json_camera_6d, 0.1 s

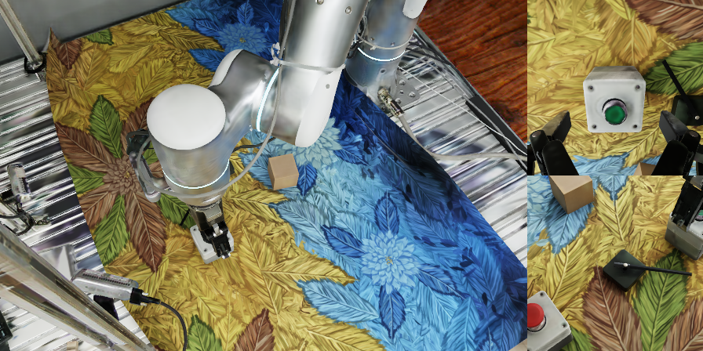R -110 118 947, -3 46 89, -48 -79 39, 91. Camera 987, 4 -45 -89
{"arm": {"position": [-0.110, 0.118, 0.947], "rotation": [-0.878, 0.411, -0.244, -0.477, -0.789, 0.387], "gripper": 0.091}}

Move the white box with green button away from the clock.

{"arm": {"position": [-0.110, 0.120, 0.951], "rotation": [-0.877, 0.412, -0.245, -0.478, -0.788, 0.388], "gripper": 0.091}}
